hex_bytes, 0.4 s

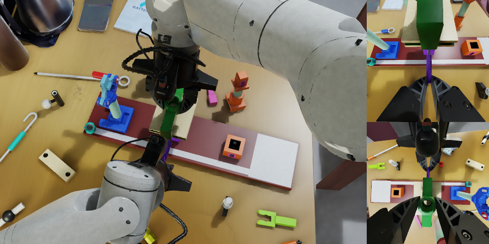R -19 668 334, -7 97 -25, -96 0 28, 32. L -46 767 240, 13 87 47, 96 1 -28, 12. Camera 834, 0 91 41, 100 0 0

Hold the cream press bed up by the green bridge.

800800800800800800FFF86C80583A7FE8007F7FFF
